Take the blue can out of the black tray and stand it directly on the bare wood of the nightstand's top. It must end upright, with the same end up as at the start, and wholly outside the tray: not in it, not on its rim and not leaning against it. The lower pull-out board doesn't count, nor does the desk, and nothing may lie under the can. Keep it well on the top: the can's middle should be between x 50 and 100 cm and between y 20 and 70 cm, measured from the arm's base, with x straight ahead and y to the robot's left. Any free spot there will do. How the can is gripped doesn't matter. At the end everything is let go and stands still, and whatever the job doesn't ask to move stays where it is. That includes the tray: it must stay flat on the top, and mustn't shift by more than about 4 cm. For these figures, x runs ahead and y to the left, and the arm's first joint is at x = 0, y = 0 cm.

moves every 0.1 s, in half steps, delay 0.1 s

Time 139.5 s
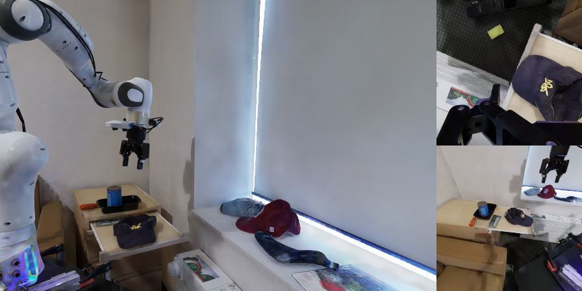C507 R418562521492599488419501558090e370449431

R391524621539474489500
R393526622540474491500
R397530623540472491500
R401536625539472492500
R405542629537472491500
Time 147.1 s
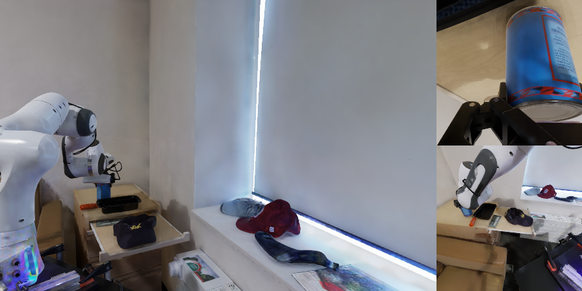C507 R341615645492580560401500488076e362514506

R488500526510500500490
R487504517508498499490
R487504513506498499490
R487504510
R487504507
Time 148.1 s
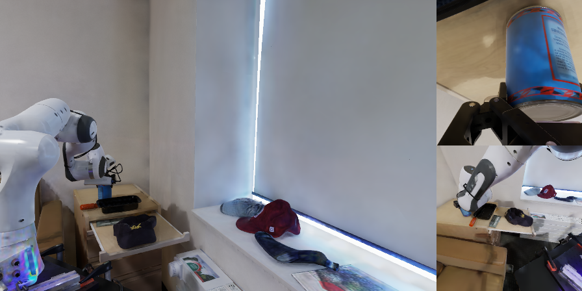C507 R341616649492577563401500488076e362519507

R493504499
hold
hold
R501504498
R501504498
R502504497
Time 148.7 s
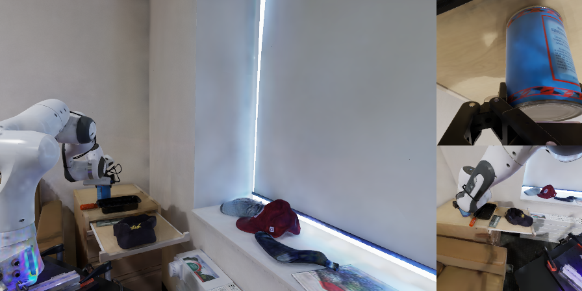C507 R340616649492577564401500487076e361520507

R502504497
R502504497
R504504498500502500514
R504504498500502500514
R504504498500502500514
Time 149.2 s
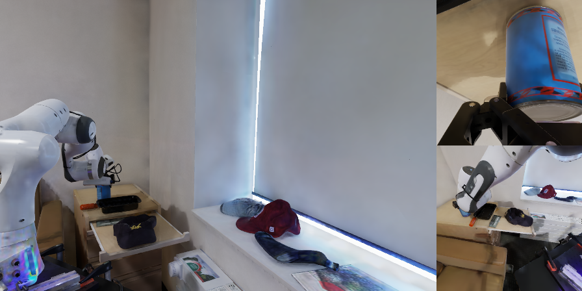C507 R339616649492577564401501487079e361520507

R503500500502502501508
R505478494
R507464485
R507446465
R509432446
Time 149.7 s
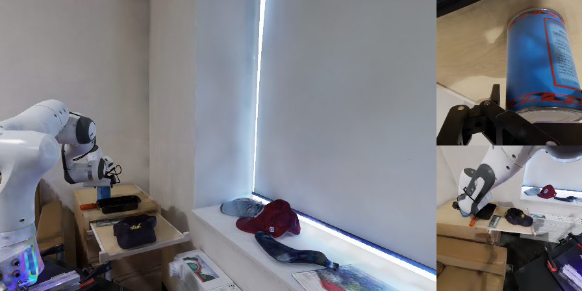C507 R340616649492575565401501487090e361519507

R509414429494502501500
R510404415493502499500
R511398407493502499500
R511396400493502499500
R511410407492502501500
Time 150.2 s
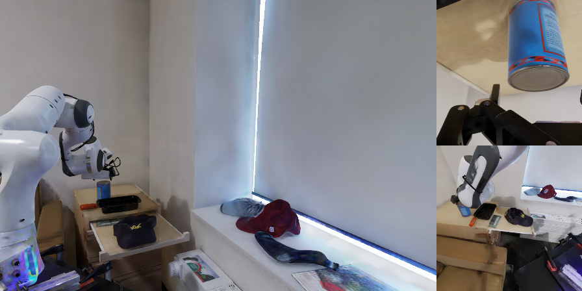C507 R341602643492574566401501487090e361504503

R509426416492500501500
R507452432493500499500
R503474447493500499500
R502488458494500501500
R500492467
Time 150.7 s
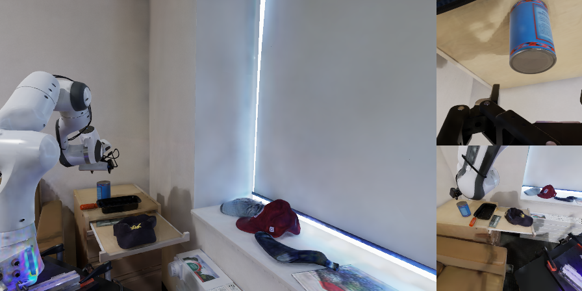C507 R342592635493575565401501488090e362491497

R500492474
R500488477
R499488482
R500490487
R499494492
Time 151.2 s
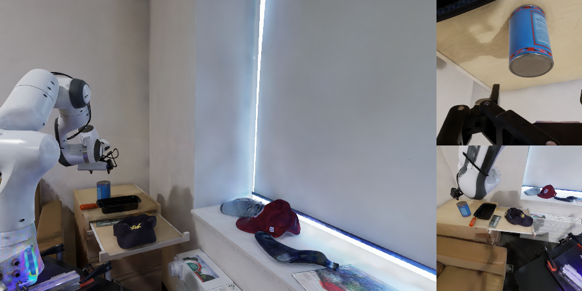C507 R342591632493576564401500488090e362488496

R498500496
hold
R498504503
R498502503
R499502504
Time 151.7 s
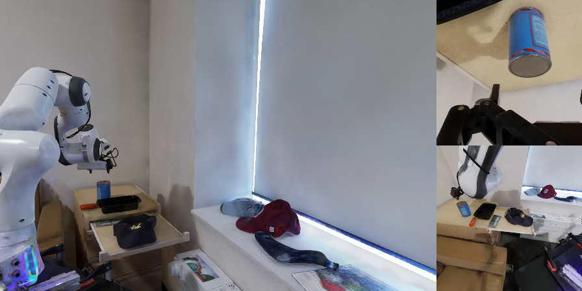C507 R342591631492577564401500488090e362487495

R499502504
R499502504
R499502504
R499502504
R501502506
R501502506
R501502506
R499502504
R499502504
R499502504
R499502504
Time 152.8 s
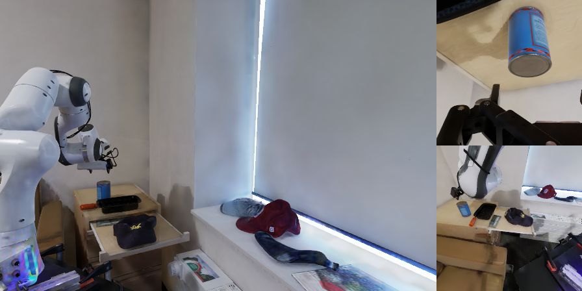C507 R342591631492577564401500488090e362487495

hold
hold
hold
hold
hold
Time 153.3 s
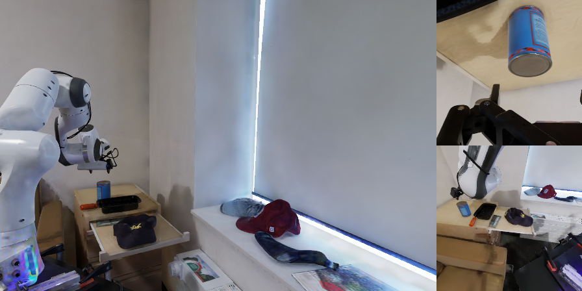C507 R342591631492576564401500488090e362487495

hold
hold
hold
hold
hold
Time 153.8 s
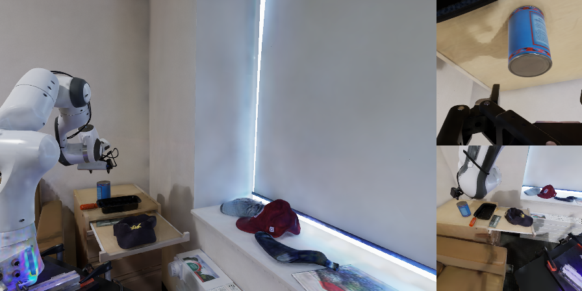C507 R342591631492576564401500488090e362487495

hold
hold
hold
hold
hold
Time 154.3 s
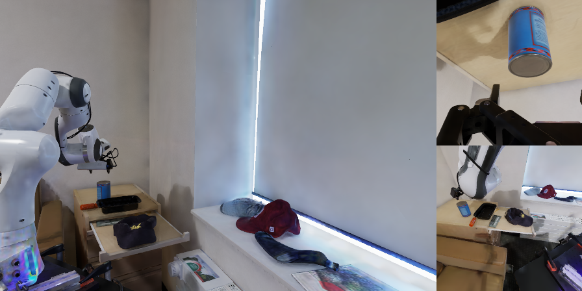C507 R342591631492577564401500488090e362487496

done
